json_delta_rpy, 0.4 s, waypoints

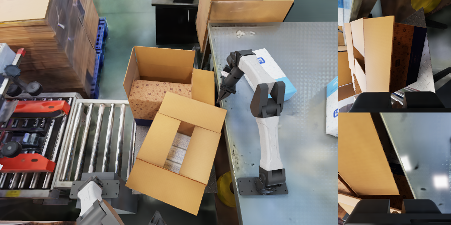R 403 -213 365, -21 37 -91, -37 -89 -27, 0. L -96 93 320, 74 -32 -59, -58 13 -80, 0. Camera -122 46 1212, 48 -1 -88, -2 -100 0

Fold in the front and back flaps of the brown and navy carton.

{"right": {"position": {"x": -0.1, "y": 0.1, "z": -0.2}}, "left": {"position": {"x": 9.7, "y": 7.3, "z": 3.3}, "rotation": {"roll": 1.7, "pitch": -2.0, "yaw": 0.4}}}
